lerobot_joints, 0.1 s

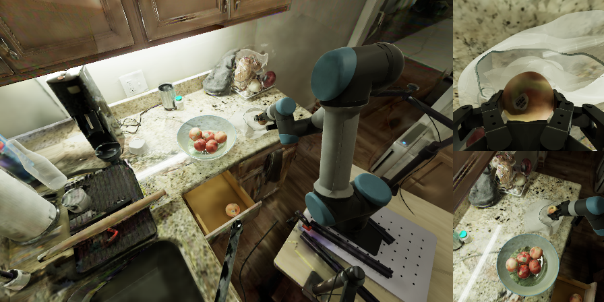R joints -214 -64 130 -196 -90 180, 552 -217 64, 52 -36 -77, 57 82 0, 59. Camera 153 578 832, 41 -49 -77, -77 -64 0
{"j1.pos": -214.5, "j2.pos": -63.7, "j3.pos": 130.3, "j4.pos": -196.0, "j5.pos": -90.3, "j6.pos": 179.9, "grip.pos": 69}

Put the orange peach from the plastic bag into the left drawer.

{"j1.pos": -214.5, "j2.pos": -70.4, "j3.pos": 133.4, "j4.pos": -192.7, "j5.pos": -90.2, "j6.pos": 179.9, "grip.pos": 69}
